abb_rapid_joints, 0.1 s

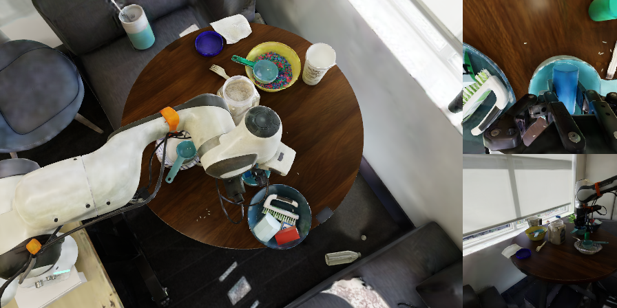R joints -15 29 4 -80 -5 109 3, 683 -157 50, -2 -3 -100, 21 98 -3, 29. Camera 504 -317 968, 16 25 -96, 84 -54 0
MoveAbsJ [-15.0,28.9,3.8,-80.3,-5.0,108.9,3.0], vmax, fine, tool0;
g_MoveTo 29.0;

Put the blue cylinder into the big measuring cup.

MoveAbsJ [-15.9,28.8,4.4,-80.2,-3.5,109.9,1.2], vmax, fine, tool0;
g_MoveTo 0.4;
